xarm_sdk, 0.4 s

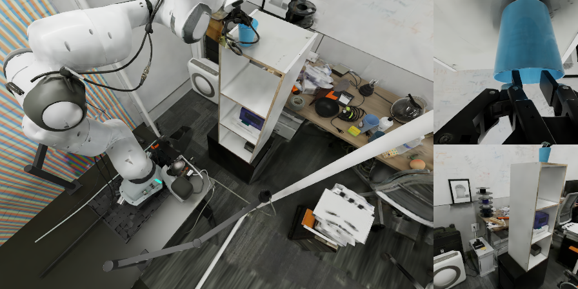R 618 -73 392, 76 -10 -64, 12 99 0, 29. Camera -24 -474 849, 35 30 -89, 65 -76 0
arm.set_servo_cartesian([618.4, -73.1, 392.1, -179.8, 49.9, 173.0])
arm.set_gripper_position(276)

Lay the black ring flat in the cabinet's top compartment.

arm.set_servo_cartesian([608.3, -71.7, 416.8, -179.9, 50.0, 173.0])
arm.set_gripper_position(275)
